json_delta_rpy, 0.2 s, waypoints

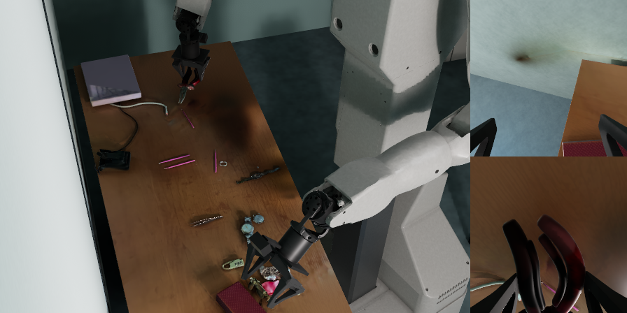R 205 -617 83, -1 0 -100, -62 79 1, 57. L 591 269 282, 77 5 -63, -3 -99 -12, 89. Base. Camera 1136 972 1544, -40 -59 -70, -82 57 0

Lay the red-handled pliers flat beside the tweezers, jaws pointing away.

{"right": {"position": {"x": 0.1, "y": -6.0, "z": 9.6}, "rotation": {"roll": -0.7, "pitch": -0.2, "yaw": -0.2}, "grip": 0.17}, "left": {"position": {"x": 0.2, "y": 0.3, "z": -0.2}, "rotation": {"roll": 0.0, "pitch": -0.1, "yaw": 0.0}}}
